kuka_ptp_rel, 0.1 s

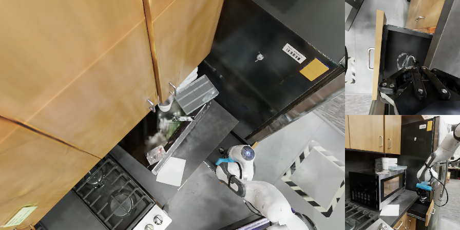R joints -4 9 -2 -142 16 158 34, 506 -56 37, 13 8 -99, 81 57 15, 7. Camera 437 300 1589, 26 -10 -96, -37 -93 0

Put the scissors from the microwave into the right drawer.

PTP_REL {A1 -0.39, A2 2.11, A3 0.67, A4 0.39, A5 1.43, A6 1.69, A7 -1.32}
GRIP(0.3)
